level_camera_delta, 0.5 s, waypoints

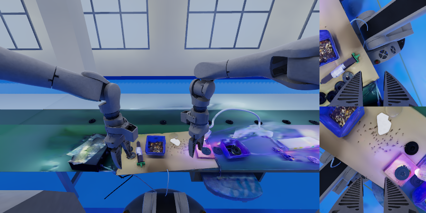R 184 512 483, 5 100 -5, 77 0 64, 61. L -168 500 418, 6 100 -3, -38 0 -92, 61. Base. Camera 602, 0 46 89, 100 0 0

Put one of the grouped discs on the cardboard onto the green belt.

R500500500500500500501 L500500500500500500502 B522502500
